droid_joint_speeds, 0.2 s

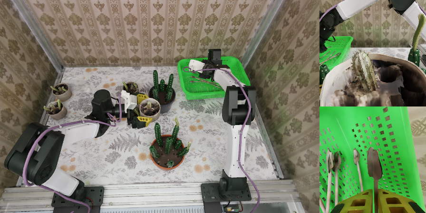R joints 0 138 112 -18 -5 -75, 638 -288 89, 73 8 -68, 68 -26 69, 4. L joints -25 93 41 46 62 6, 287 10 218, 6 -100 -5, -100 -6 -1, 83. Camera -91 -12 840, 54 -3 -84, -3 -100 2

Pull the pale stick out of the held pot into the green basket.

[0.00, -0.02, -0.02, 0.00, 0.00, 0.00, 1.00, 0.00, 0.00, 0.00, 0.00, 0.00, 0.00, 0.22]
